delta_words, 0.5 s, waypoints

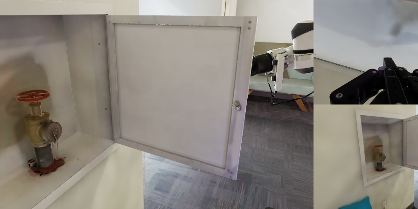R 282 216 957, -97 21 -8, -19 -96 -21, 1. Camera 706, 0 35 94, 100 0 0

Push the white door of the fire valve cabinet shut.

R left 37 down 1 near 62 tipaway 1 ccw 4 tipright 6 close 1
